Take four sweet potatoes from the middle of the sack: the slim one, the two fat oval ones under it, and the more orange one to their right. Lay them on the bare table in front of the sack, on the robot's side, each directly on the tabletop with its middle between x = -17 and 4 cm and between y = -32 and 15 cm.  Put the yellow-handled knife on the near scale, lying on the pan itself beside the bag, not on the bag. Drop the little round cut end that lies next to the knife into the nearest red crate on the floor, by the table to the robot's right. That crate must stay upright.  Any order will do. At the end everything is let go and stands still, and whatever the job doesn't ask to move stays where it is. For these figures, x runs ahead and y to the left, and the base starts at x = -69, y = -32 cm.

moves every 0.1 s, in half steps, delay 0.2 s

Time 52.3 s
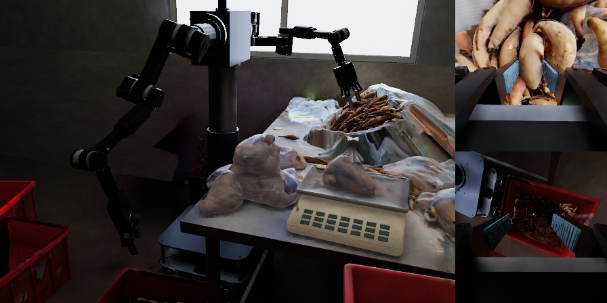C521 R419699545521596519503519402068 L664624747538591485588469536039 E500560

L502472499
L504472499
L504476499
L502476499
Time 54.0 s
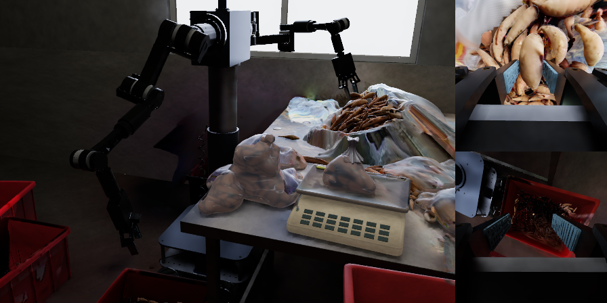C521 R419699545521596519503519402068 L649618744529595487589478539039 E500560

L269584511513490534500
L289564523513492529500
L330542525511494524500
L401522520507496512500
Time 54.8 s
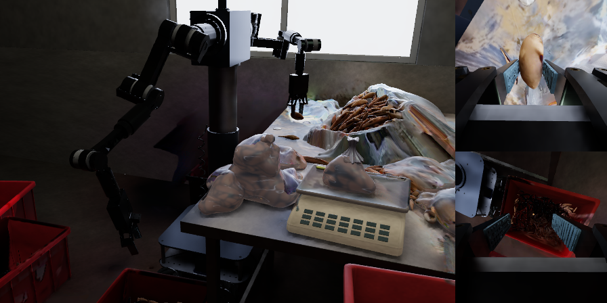C521 R419699545521596519503519402068 L589639747500600500588500547039 E500560

hold
L500512500500500500509
L500524500
L498528501
L498528501
L500528500
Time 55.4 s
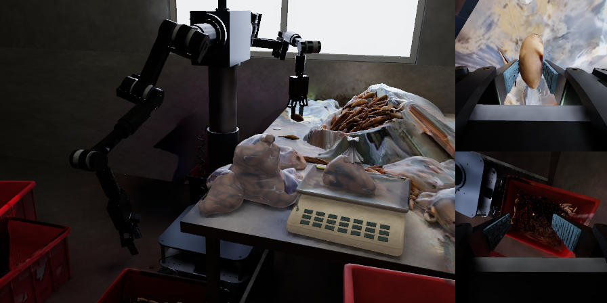C521 R419699545521596519503519402068 L589643748500600500588500548040 E500560

L500528500
L498526501
L498526501
L499528498
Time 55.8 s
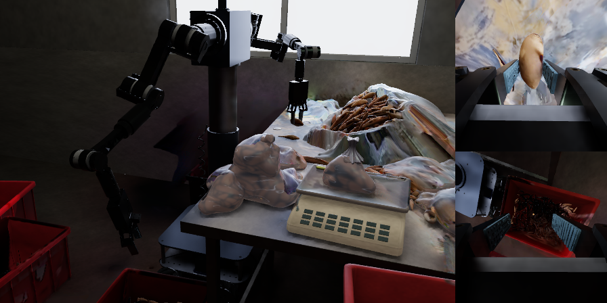C521 R419699545521596519503519402068 L589649748500600500588500548040 E500560

L499528498
L500528500
L500528500
L498522501
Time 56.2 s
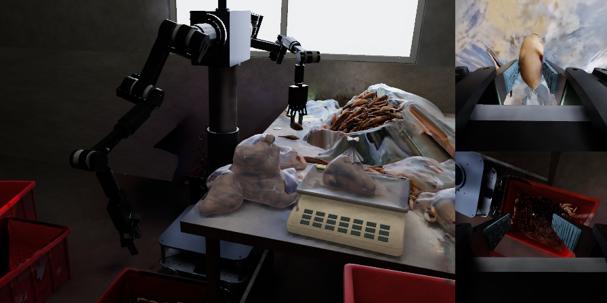C521 R419699545521596519503519402068 L589655748500600500588500548040 E500560

L498516501
L500514500
L499512498
L499510498
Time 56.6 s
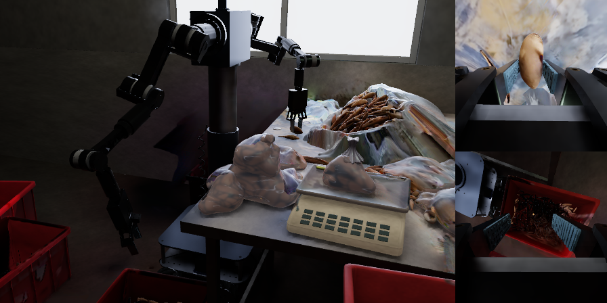C521 R419699545521596519503519402068 L589659748500600500588500548040 E500560

L500506500501500502516
L500502500501500502516
L500500500500500500512
hold
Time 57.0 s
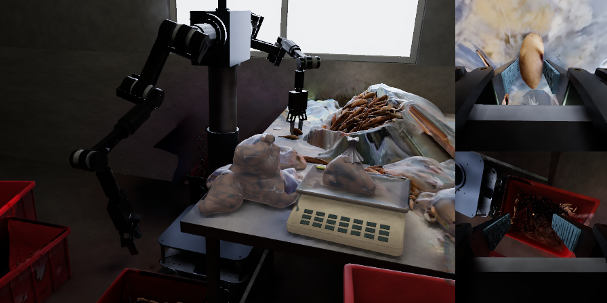C521 R419699545521596519503519402068 L589661748500600501588500548051 E500560

hold
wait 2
L499488498
L500476500
L500472500
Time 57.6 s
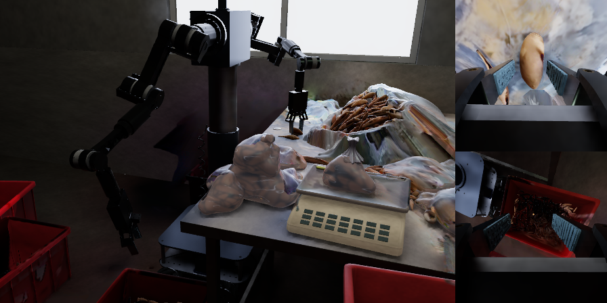C521 R419699545521596519503519402068 L589660748500600500588500548054 E500560

L500472500
L500472500
L502472499500500500527
L502472499500500500527
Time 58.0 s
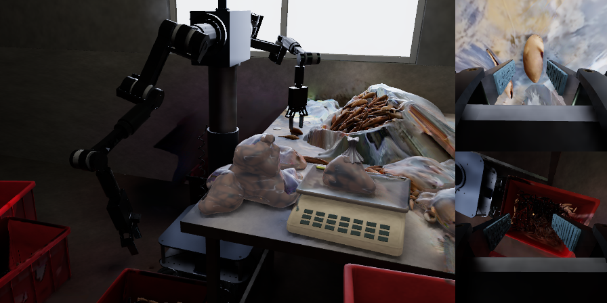C521 R419699545521596519503519402068 L588654748500600500588500547054 E500560

L501474502500500500520
L501474502500500500506
L500472500
L500472500
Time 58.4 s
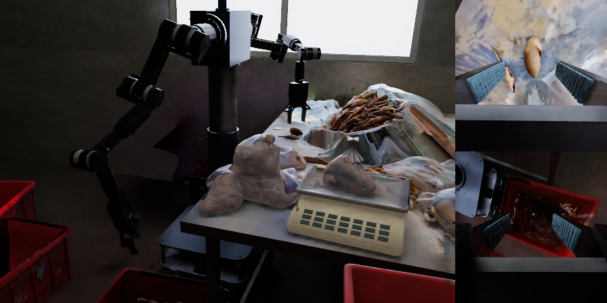C521 R419699545521596519503519402068 L588648748499600500588500547079 E500560

L500472500
L502484499
L502496499
hold
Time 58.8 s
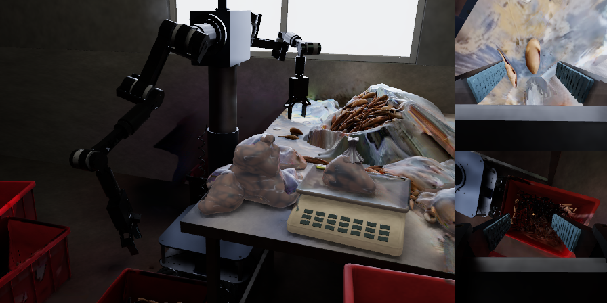C521 R419699545521596519503519402068 L588643748499600500588500547079 E500560

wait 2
L502500499
L511498496500504500500
L527494492498508501500
L542492487496510501500
L552490485494512500500
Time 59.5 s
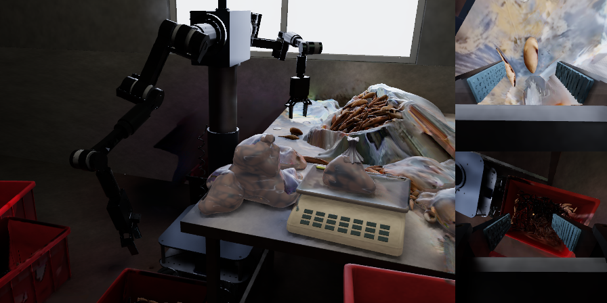C521 R419699545521596519503519402068 L591642747499600500590501545079 E500560

L561486481494516500500
L573482479492518501500
L580478479489518500500
L586474479488518496500
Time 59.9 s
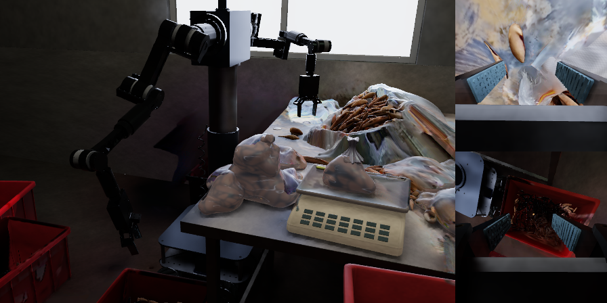C521 R419699545521596519503519402068 L604639744498600495595503532079 E500560

L592468479487520494500
L597464481487522494500
L598460483486520492500
L597456485486520490500
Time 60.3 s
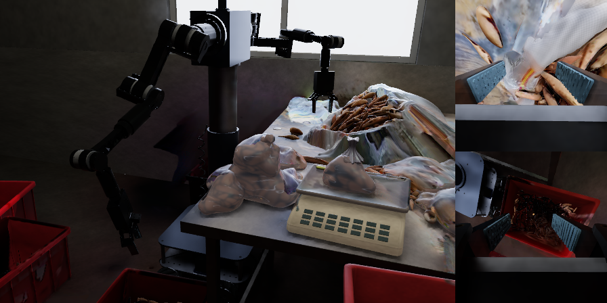C521 R419699545521596519503519402068 L624633739500599486599502515079 E500560

L596454488486520490500
L590452490488518490500
L583454495489516487500
L576456497489514487500
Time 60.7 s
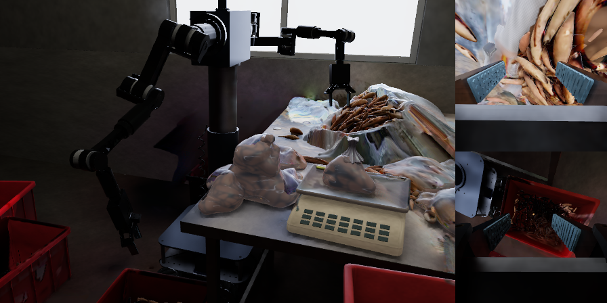C521 R419699545521596519503519402068 L645623737504597475600496499079 E500560

L566460499490512489500
L553466499492510490500
L539476501495506493500
L522486501
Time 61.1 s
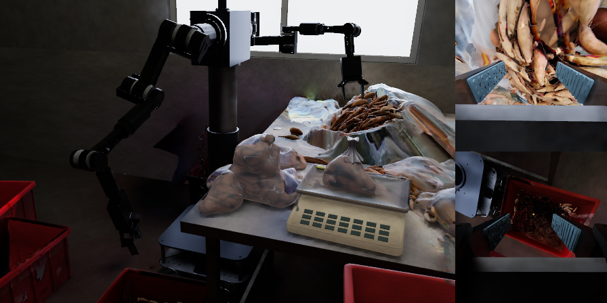C521 R419699545521596519503519402068 L659614736510594467599486490079 E500560

L506494500
hold
hold
hold
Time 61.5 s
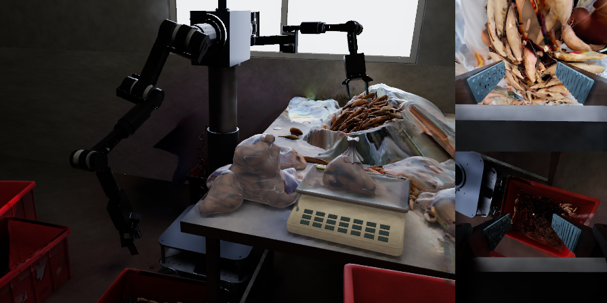C521 R419699545521596519503519402068 L662612736511594466598485489079 E500560

hold
L502512495499500498495
L504522492499500498495
L502526493500500500495
L501528491500500500492
L501528491500500500492
L502526493500502500492
